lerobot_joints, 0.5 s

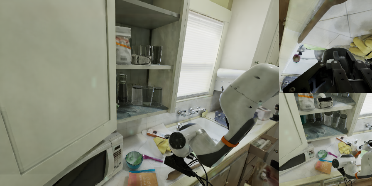R joints -22 0 30 -150 -64 131 140, 418 -77 121, 10 -67 -73, 99 15 0, 15. Camera 228 572 688, 65 -71 -27, -73 -68 5
{"j1.pos": -22.3, "j2.pos": 0.1, "j3.pos": 29.7, "j4.pos": -150.1, "j5.pos": -63.6, "j6.pos": 130.7, "j7.pos": 140.0, "grip.pos": 18}

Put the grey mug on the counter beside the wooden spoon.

{"j1.pos": -22.5, "j2.pos": 12.6, "j3.pos": 27.4, "j4.pos": -144.5, "j5.pos": -70.8, "j6.pos": 127.2, "j7.pos": 149.2, "grip.pos": 0}
